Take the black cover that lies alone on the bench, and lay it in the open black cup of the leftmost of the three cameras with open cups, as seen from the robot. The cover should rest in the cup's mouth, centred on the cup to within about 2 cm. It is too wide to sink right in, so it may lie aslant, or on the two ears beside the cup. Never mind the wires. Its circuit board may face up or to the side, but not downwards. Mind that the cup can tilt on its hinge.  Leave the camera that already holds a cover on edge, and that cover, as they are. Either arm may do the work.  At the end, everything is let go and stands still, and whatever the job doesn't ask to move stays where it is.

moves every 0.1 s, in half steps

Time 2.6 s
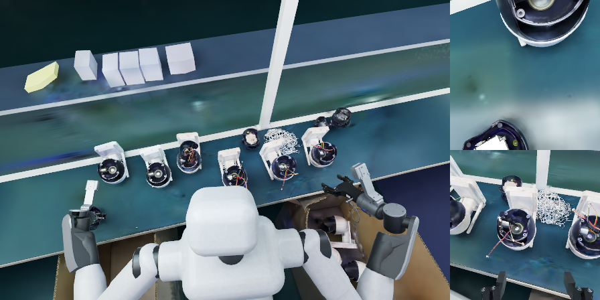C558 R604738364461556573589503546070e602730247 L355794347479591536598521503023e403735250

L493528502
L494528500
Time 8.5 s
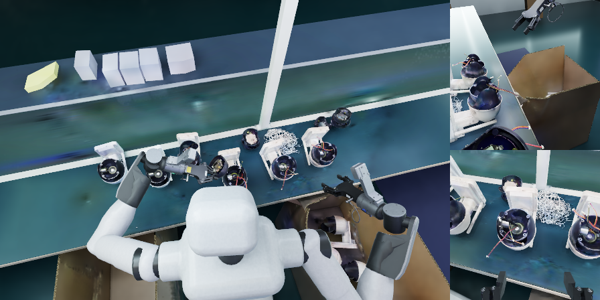C558 R604738364461556573589503546070e602730247 L495745371589546494487511401009e397733306

L578500504526536510492e523466592
L568506501527536514492e524456588
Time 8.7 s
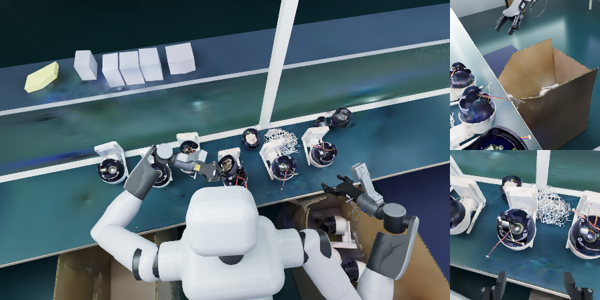C558 R604738364461556573589503546070e602730247 L503745371586550487474519405009e399730315

L556514502527534516492e523448584
L545518503526534518492e523442578
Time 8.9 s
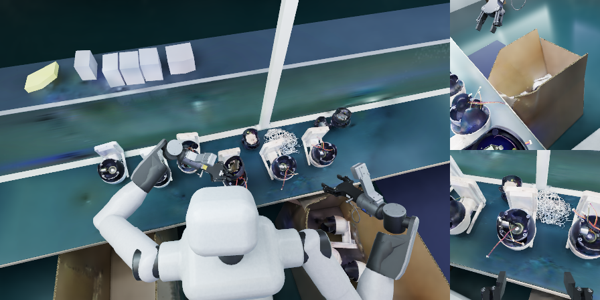C558 R604738364461556573589503546070e602730247 L508747371581556482462526411009e401725323

L532524505525532522492e523438571
L521524508524530524492e523434563
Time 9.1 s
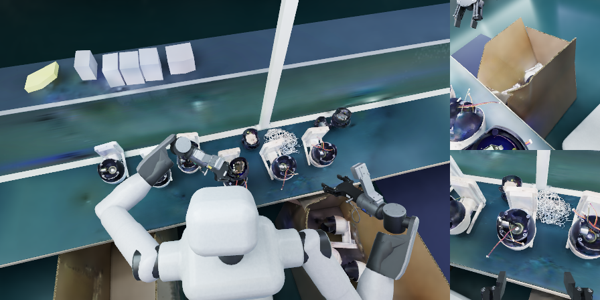C558 R604738364461556573589503546070e602730247 L510749371576562479453529417009e403720328

L509526511524526526492e522432554
L497526516524524526492e520432545
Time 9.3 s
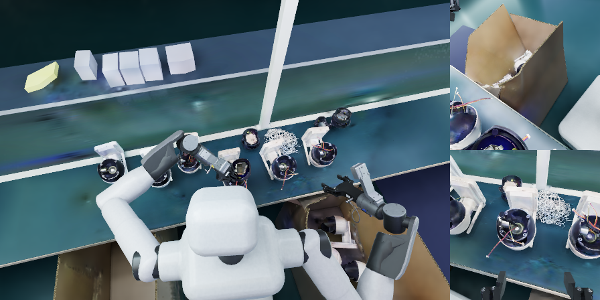C558 R604738364461556573589503546070e602730247 L511752372566572477440531427009e406712334

L488524519522522523492e520434537
L482522524519518522492e518438530
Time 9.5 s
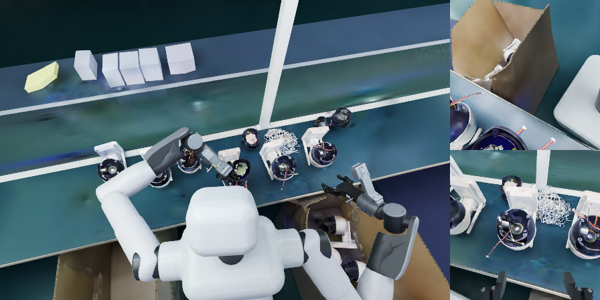C558 R604738364461556573589503546070e602730247 L510755373558578478432531434009e407706338

L478520525517514522492e517444526
L478516525515512521492e517450520
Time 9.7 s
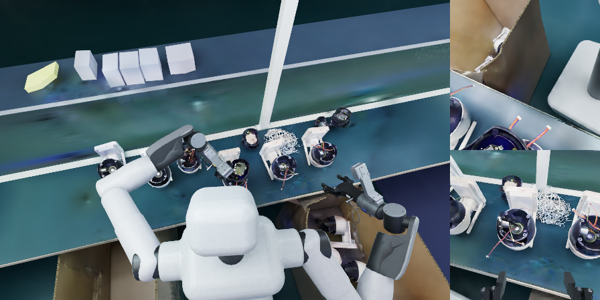C558 R604738364461556573589503546070e602730247 L508757376551584479427529439009e409701340

L479512523514510517492e514456515
L480508519511508514492e511464512
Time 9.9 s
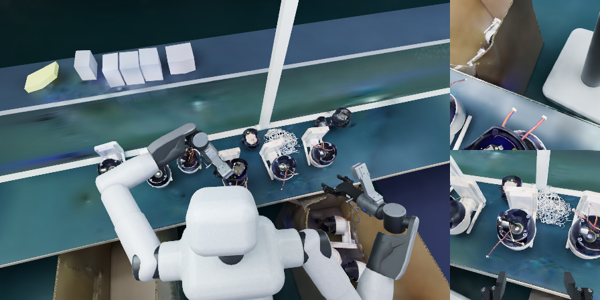C558 R604738364461556573589503546070e602730247 L506758377545587481423528443009e410697341

L483504516507506510492e508474507
L490502512505504506492e507484506
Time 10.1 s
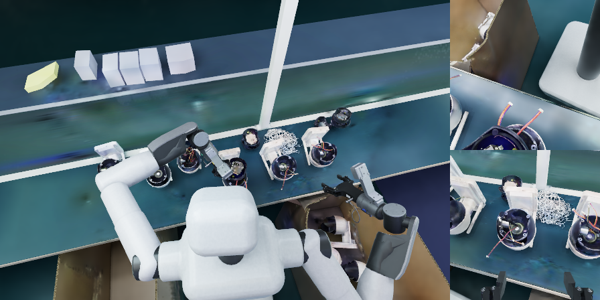C558 R604738364461556573589503546070e602730247 L504759378542589482421527445009e411695342

L496500507e503492503
L499500504
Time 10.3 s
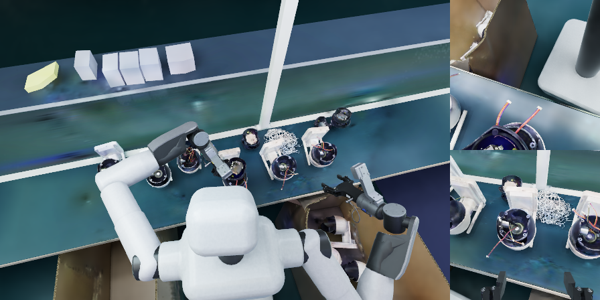C558 R604738364461556573589503546070e602730247 L504759379542589482420526445009e411694342

hold
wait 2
L501504504499504504492
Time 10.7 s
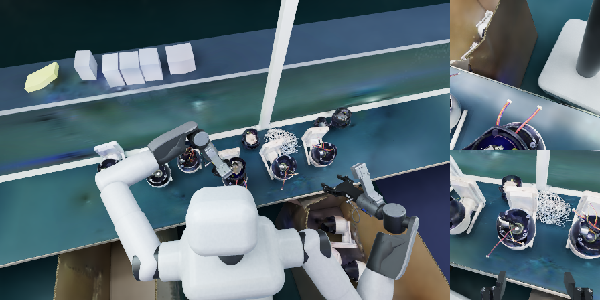C558 R604738364461556573589503546070e602730247 L504759379541589482420526446009e411694342

L500508506498510508492
L500512506497512510492e534468520
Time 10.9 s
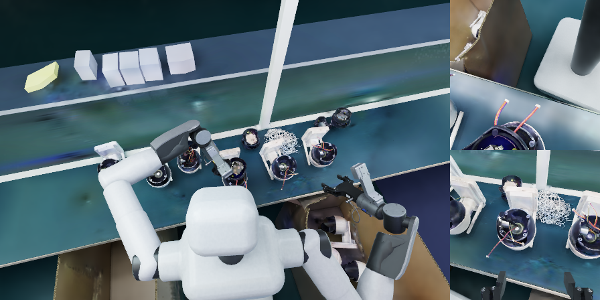C558 R604738364461556573589503546070e602730247 L504760380539590480418524448009e413694344

L498512506497512510492e536460521
L493508508500508508492
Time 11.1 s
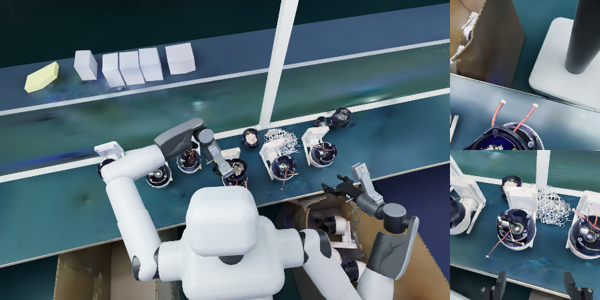C558 R604738364461556573589503546070e602730247 L504761380535591477415521452009e417689346

L496508505500506506492
L497510503498508508492e528472512
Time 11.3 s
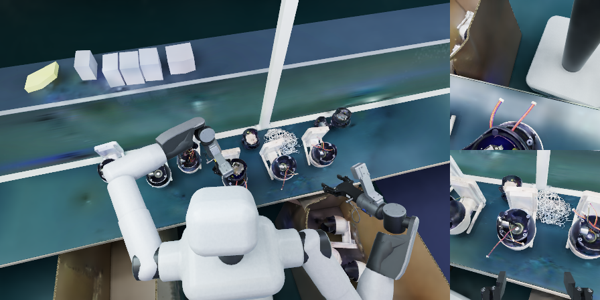C558 R604738364461556573589503546070e602730247 L503761380533591477414519453009e418689346

L499508502498508506492e528462510
L496508507503504505492
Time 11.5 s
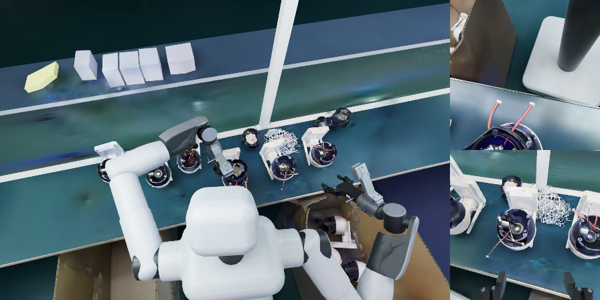C558 R604738364461556573589503546070e602730247 L503763380530592475412517456009e421685348

L494510505501502504492
L498510501
